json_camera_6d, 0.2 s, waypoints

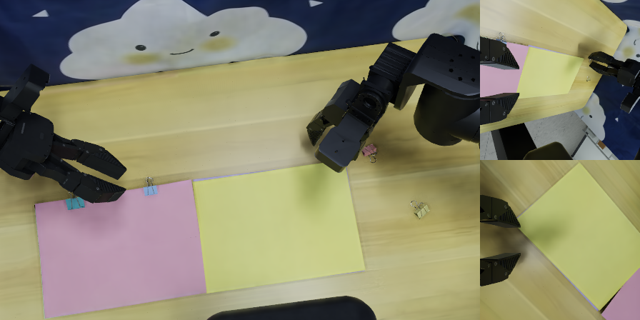R 161 -26 971, -11 35 93, -82 -56 11, 43. L -195 34 844, 76 38 53, 13 70 -70, 39. Camera 1018, 0 -22 -98
{"right": {"position": [0.161, -0.026, 0.971], "rotation": [-0.564, 0.748, -0.350, -0.818, -0.564, 0.113], "gripper": 0.043}, "left": {"position": [-0.195, 0.034, 0.844], "rotation": [0.641, -0.597, -0.483, 0.130, 0.705, -0.698], "gripper": 0.039}}

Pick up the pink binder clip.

{"right": {"position": [0.194, -0.031, 0.976], "rotation": [-0.505, 0.810, -0.298, -0.861, -0.496, 0.111], "gripper": 0.043}, "left": {"position": [-0.195, 0.034, 0.844], "rotation": [0.641, -0.597, -0.483, 0.129, 0.704, -0.698], "gripper": 0.040}}
